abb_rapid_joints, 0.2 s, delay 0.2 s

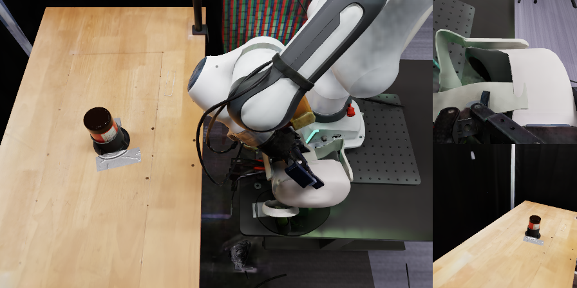R joints 19 -29 18 -170 46 97 -10, 38 219 191, -76 24 -61, -6 90 42, 87. Camera 232 507 860, 4 -45 -89, -100 -7 0
MoveAbsJ [18.5,-28.8,18.1,-170.0,45.5,97.3,-9.5], vmax, fine, tool0;
g_MoveTo 87.3;

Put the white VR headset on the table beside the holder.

MoveAbsJ [17.5,-29.3,18.3,-170.0,45.4,96.6,-9.7], vmax, fine, tool0;
g_MoveTo 87.6;
